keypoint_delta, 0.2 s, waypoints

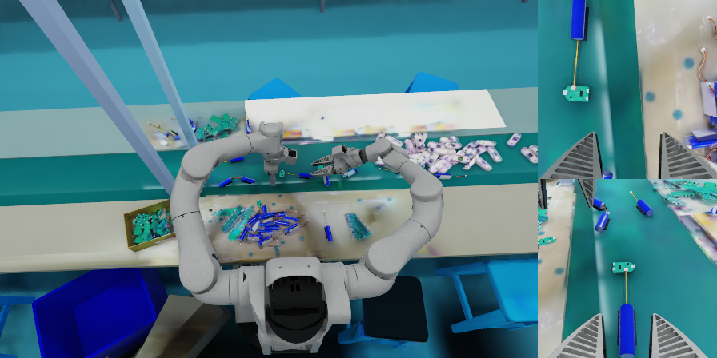R 186 1217 693, -76 64 11, 14 0 99, 44. L -8 1171 629, 0 100 0, -5 0 -100, 60. Camera 1291, -2 88 47, 100 2 0

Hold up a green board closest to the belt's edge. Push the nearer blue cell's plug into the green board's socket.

done
